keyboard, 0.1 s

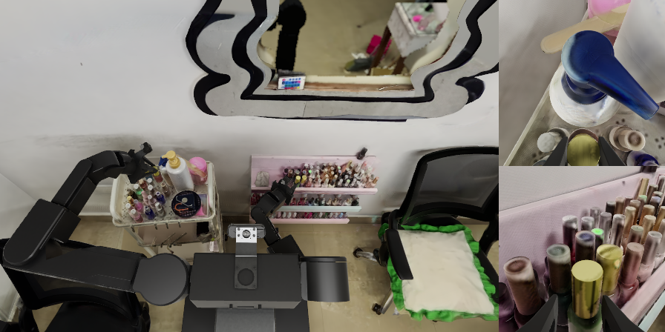R 205 1157 645, 69 18 70, 71 2 -70, 30. L -331 926 567, 56 75 35, 50 4 -87, 19. Camera 1218, 1 85 53, 100 -1 0

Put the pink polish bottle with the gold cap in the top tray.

R> d1 f1 w1 L> f7 w1 x13
